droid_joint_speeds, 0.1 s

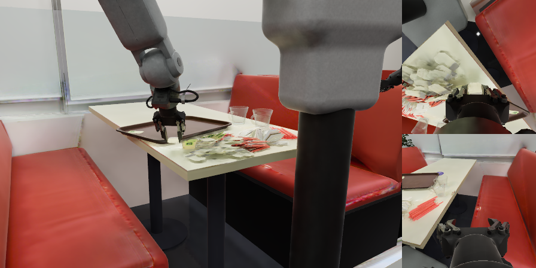R joints 84 -75 -86 116 4 -28 -78, 300 -453 137, 76 30 -57, 38 -93 2, 89. L joints 89 19 7 -129 105 11 19, 295 309 45, 53 -25 -81, 43 90 0, 39. Camera -617 567 288, 91 -35 -23, -36 -93 -1

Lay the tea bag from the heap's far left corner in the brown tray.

[0.00, 0.00, 0.00, 0.00, 0.00, 0.00, 0.00, 0.00, 0.01, -0.01, -0.01, 0.01, 0.01, -0.01, 0.00, 0.65]
